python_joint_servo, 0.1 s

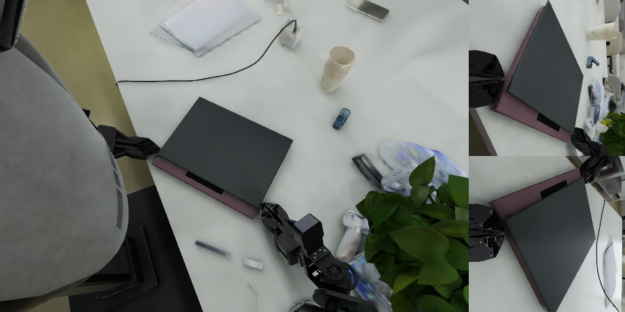R joints -33 -44 67 -73 -22 -17 55, 338 -71 13, -14 82 -55, 99 16 0, 0. L joints 62 22 -9 -96 3 -37 2, 119 194 10, 85 -31 -42, -34 -94 0, 0. Camera 205 -188 706, 15 37 -92, 93 -37 0
right.servo_j([-0.577, -0.764, 1.177, -1.279, -0.382, -0.300, 0.956])
right.gripper.move(0.000)
left.servo_j([1.078, 0.386, -0.161, -1.676, 0.050, -0.652, 0.039])
left.gripper.move(0.000)

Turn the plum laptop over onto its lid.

right.servo_j([-0.574, -0.760, 1.179, -1.311, -0.398, -0.302, 0.968])
left.servo_j([1.090, 0.393, -0.164, -1.727, 0.042, -0.651, 0.035])
